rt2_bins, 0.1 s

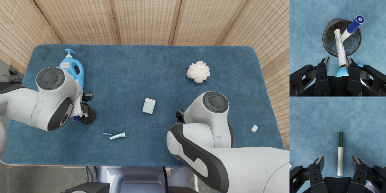R 359 -203 95, -1 1 -100, -76 -65 0, 56. L 447 277 130, 16 14 -98, -30 95 8, 34. Camera 201 -21 832, 37 1 -93, 5 -100 1

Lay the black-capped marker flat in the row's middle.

0 128 128 129 128 128 128 88 129 128 128 129 128 129 152
